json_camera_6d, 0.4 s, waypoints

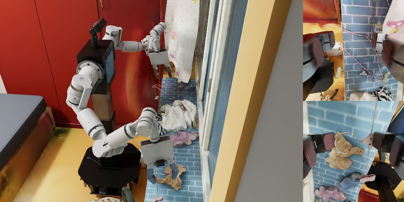R 68 421 1445, 17 82 55, -98 20 2, 76. L 110 -219 2355, 20 65 73, 97 -6 -22, 101. Camera 1276, 0 -83 -56
{"right": {"position": [0.068, 0.421, 1.445], "rotation": [0.090, 0.545, -0.834, -0.981, 0.195, 0.022], "gripper": 0.076}, "left": {"position": [0.110, -0.219, 2.355], "rotation": [0.105, -0.755, 0.648, 0.973, -0.055, -0.222], "gripper": 0.101}}

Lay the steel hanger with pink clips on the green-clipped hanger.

{"right": {"position": [0.091, 0.294, 1.543], "rotation": [0.381, 0.539, -0.751, -0.888, 0.440, -0.135], "gripper": 0.071}, "left": {"position": [0.110, -0.219, 2.355], "rotation": [0.105, -0.755, 0.648, 0.973, -0.056, -0.222], "gripper": 0.101}}
